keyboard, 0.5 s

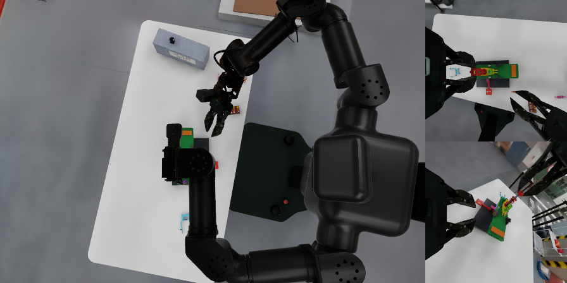R -2 1072 154, -31 65 -70, -53 49 69, 34. L -112 973 12, 1 100 -1, 100 -1 1, 24. Camera 1193, 1 99 11, 100 -1 0

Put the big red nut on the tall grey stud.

R> x1 L> f12 x24
